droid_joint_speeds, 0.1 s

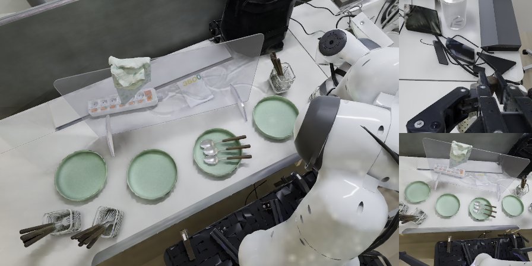R joints -30 19 -26 -115 -68 160 -82, 399 -596 298, 0 -74 -67, -100 0 0, 15. Camera 138 173 1039, 34 -17 -92, -45 -89 0

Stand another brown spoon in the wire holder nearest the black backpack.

[0.00, 0.00, 0.00, 0.00, -0.01, 0.00, 0.01, 1.00]
